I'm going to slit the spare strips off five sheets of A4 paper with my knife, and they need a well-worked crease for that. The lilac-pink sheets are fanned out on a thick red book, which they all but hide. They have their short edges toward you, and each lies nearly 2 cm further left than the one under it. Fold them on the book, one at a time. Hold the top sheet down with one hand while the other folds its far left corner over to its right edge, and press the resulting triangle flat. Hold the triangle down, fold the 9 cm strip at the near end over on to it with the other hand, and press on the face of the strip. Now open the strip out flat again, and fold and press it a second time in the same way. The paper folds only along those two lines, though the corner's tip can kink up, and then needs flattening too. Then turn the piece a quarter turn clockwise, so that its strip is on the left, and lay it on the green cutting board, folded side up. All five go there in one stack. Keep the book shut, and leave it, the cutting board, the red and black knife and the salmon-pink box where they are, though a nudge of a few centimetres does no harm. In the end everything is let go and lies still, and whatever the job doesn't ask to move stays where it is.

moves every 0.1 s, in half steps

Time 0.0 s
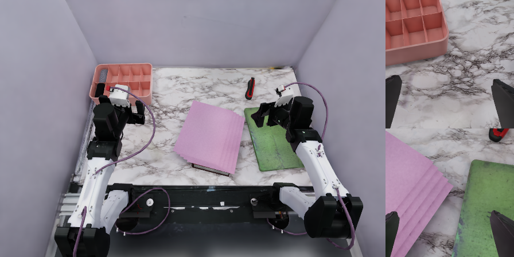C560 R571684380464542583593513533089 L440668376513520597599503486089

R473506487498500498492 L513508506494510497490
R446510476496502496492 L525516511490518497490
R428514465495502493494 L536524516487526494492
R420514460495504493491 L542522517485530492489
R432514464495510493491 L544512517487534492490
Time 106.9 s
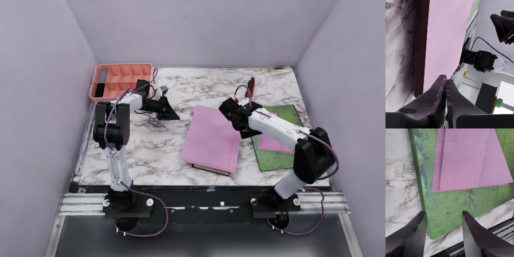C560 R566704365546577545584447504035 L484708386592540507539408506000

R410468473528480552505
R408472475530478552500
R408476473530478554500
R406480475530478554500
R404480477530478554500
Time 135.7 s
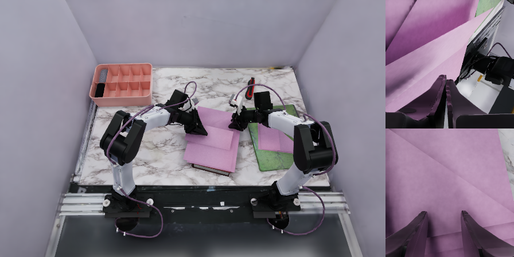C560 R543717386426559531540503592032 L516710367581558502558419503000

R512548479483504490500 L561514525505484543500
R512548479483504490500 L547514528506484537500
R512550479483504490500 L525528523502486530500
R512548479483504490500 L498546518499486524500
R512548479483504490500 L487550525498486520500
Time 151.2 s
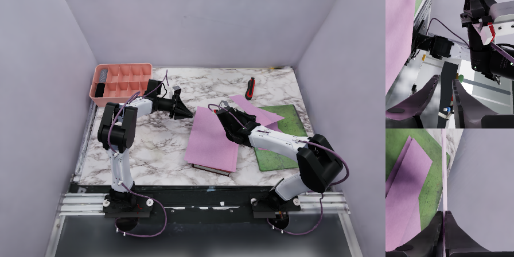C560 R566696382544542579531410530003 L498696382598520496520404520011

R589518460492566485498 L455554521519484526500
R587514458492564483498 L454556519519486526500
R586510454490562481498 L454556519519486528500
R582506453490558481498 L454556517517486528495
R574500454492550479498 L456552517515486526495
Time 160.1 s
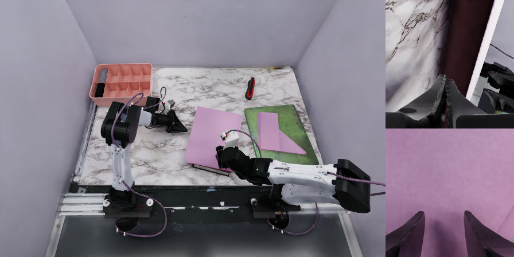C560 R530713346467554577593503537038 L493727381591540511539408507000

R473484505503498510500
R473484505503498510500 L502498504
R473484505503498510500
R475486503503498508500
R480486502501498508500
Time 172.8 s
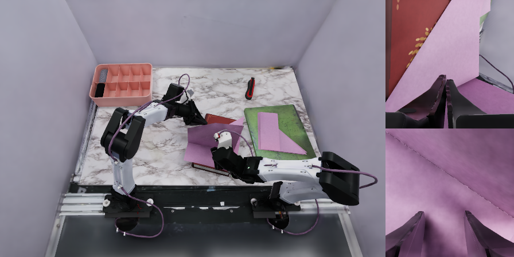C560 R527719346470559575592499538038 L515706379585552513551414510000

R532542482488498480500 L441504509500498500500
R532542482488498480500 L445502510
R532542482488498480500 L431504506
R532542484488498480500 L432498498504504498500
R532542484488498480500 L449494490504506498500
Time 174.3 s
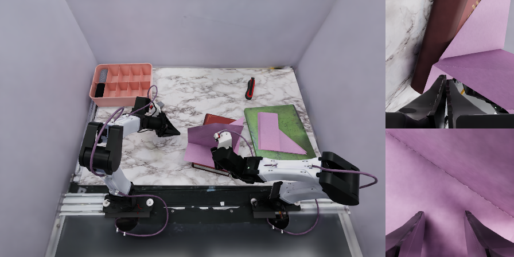C560 R527719346470559575592499538038 L484711367583553521549415521000

R532542484488498480500 L485474438517484494500
R532542484488498480500 L485480442515484496500
R532542482488498480500 L485484440512482497500
R532542482488498480500 L484484444512480497500
R532542484488498480500 L486490448510480499500
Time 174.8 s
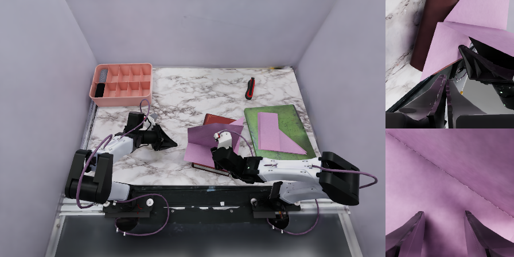C560 R527719346470559575592499538038 L482710353582550528545413522000

R532542482488498480500 L509492455510482499500
R532542482488498480500 L532496466508486501500
R532542482488498480500 L555502476506490501500
R532542484490498481500 L564502489506490501500
R532542484488498480500 L570500508508486499500
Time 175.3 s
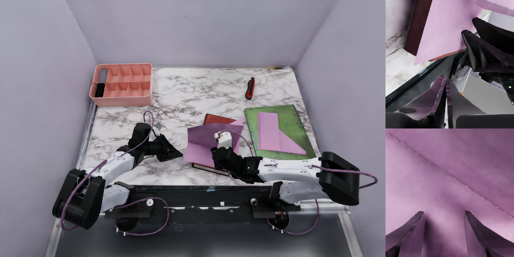C560 R527719346470559575592499538038 L489711342581550531545414522000

R532542482488498480500 L577498515512486497500
R532542482488498480500 L582504520515486492500
R532542482488498480500 L588502526520484488500
R532542484488498480500 L587498530524484483500
R532542482488498480500 L563500533520484488500
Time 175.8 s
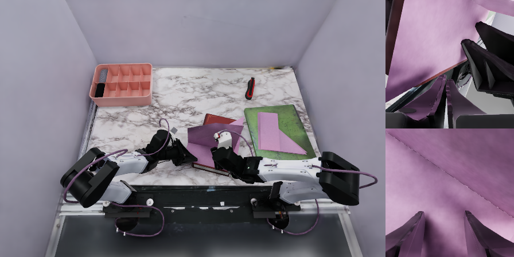C560 R527719346470559575592499538038 L505717340581551531546414521000

R532542482490498481500 L536504536513484491500
R532542482488498480500 L514504534509486495500
R532542484488498480500 L509508529506488499500
R532542484488498480500 L500514518502490504500
R532542482488498480500 L491522509499492510500
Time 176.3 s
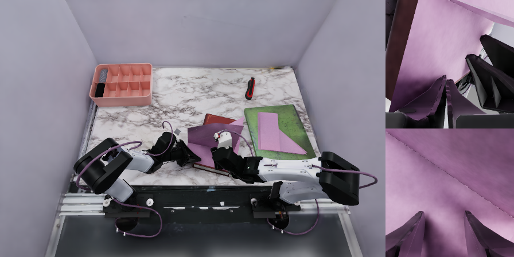C560 R527719346470559575592499538038 L508721342580551533545414523000

R517518490495498491500 L482538500496492516500
R502496498500500500500 L474552495491492521500
R501478492 L474552495491492521500
R500460484 L474550495491492521500
R522452468500492500491 L474550495491492521500
R545444463503484506491 L474550495491492521500
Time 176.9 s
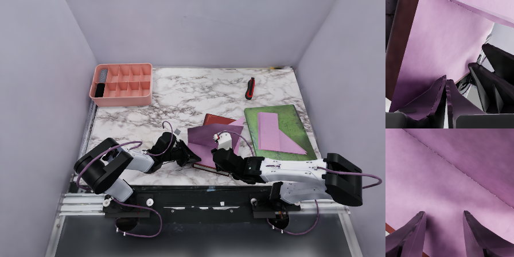C560 R528716343468561573591498541033 L508721342580551533545414523000

R569446464507478509483 L474550495491492521500
R585464464507472505489 L474550495491492521500
R569494476505478495493 L474550495491492521500
R572508488503474490492 L474550495491492521500
R577512497503470490492 L474550495491492521500
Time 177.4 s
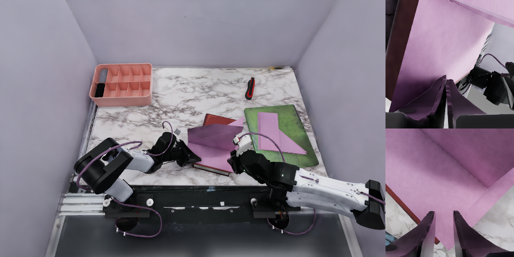C560 R540707338454555570585504552015 L508721342580551533545414523000

R571516498503470490494 L474550495491492521500
R567502496506462497495 L474550495491492521500
R561504491506452497500 L474550495491492521500
R550514488503454494500 L474550495491492521500
R541512497506442499500 L474550495491492521500
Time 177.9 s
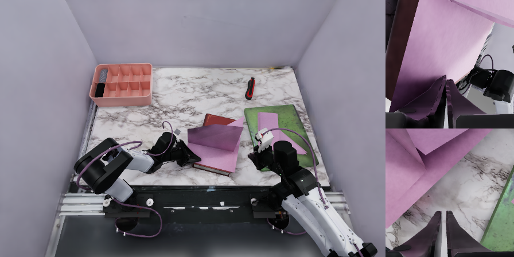C560 R559706342453553571584503553005 L508721342580551533545414523000

R518510500508422503500 L474550495491492521500
R511504525511418509496 L474550495491492521500
R499486544520414514500 L474550495491492521500
R477464562536408518500 L474550495491492521500
R483456579546416519500 L474550495491492521500
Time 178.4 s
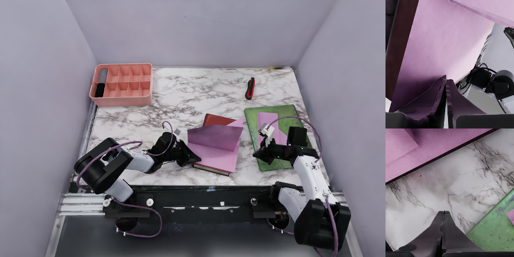C560 R565714347429558540557515581000 L508721342580551533545414523000

R490462581546430517500 L474550495491492521500
R491468573542442517500 L474550495491492521500
R490474553537456514500 L474550495491492521500
R480480532529472511500 L474550495491492521500
R474484519523484511500 L474550495491492521500
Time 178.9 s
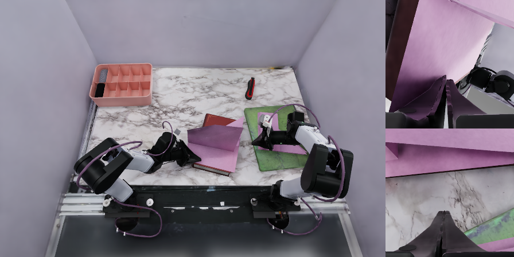C560 R565714359417550525532506595000 L508721342580551533545414523000

R470486515517490510500 L474550495491492521500
R472488513515492510500 L474550495491492521500
R475492509509496509500 L474550495491492521500
R475496505507498511500 L474550495491492521500
R473498503505498511500 L474550495491492521500
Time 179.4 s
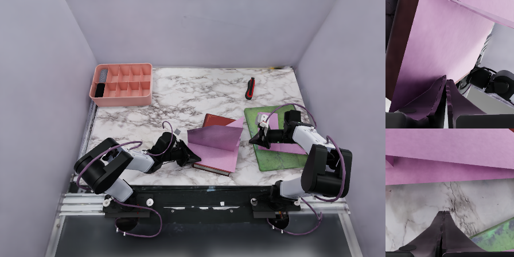C560 R562714361416549524529502596000 L508721342580551533545414523000

R471498503505498511500 L474550495491492521500
R473496505505498511500 L474550495491492521500
R479494504505498509500 L474550495491492521500
R484492502505500509500 L474550495491492521500
R488490501505500509500 L474550495491492521500
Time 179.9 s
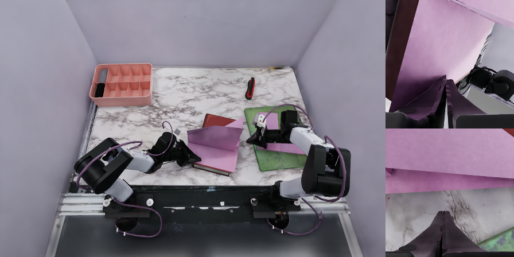C560 R560715362416548524529502596000 L508721342580551533545414523000

R488492499505498509500 L474550495491492521500
R490488499505498507500 L474550495491492521500
R490488499505496507500 L474550495491492521500
R490490497505498507500 L474550495491492521500
R492490497503498506500 L474550495491492521500
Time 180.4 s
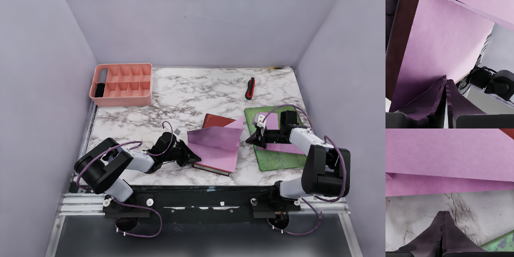C560 R559715362415546525529502596000 L508721342580551533545414523000

R494492497 L474550495491492521500
R498494502 L474550495491492521500
R500496502 L474550495491492521500
L474550495491492521500
L474550495491492521500
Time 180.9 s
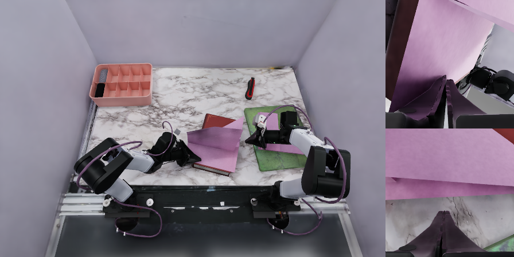C560 R558714361414544525528502596000 L508721342580551533545414523000

L474550495491492521500
L474550495491492521500
L474550495491492521500
L474550495491492521500
L474550495491492521500
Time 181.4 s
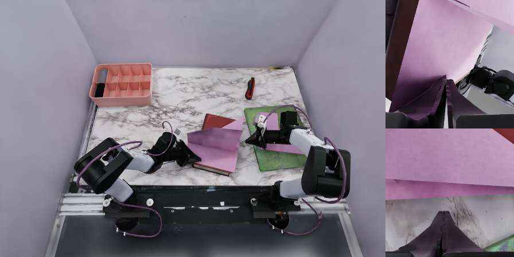C560 R558714361414544525528502596000 L508721342580551533545414523000

L474550495491492521500
L474550495491492521500
L474550495491492521500
L474550495491492521500
L474550495491492521500
L474550495491492521500
